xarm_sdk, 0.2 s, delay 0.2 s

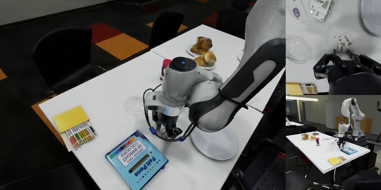R 469 209 10, -1 -1 -100, -100 -2 1, 55. Camera 250 526 597, 53 -46 -71, -59 -80 7
arm.set_servo_cartesian([469.3, 208.9, 9.5, 179.4, -0.3, -89.1])
arm.set_gripper_position(525)

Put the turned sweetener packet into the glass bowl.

arm.set_servo_cartesian([469.5, 209.5, 8.7, 179.2, -0.3, -89.2])
arm.set_gripper_position(4)
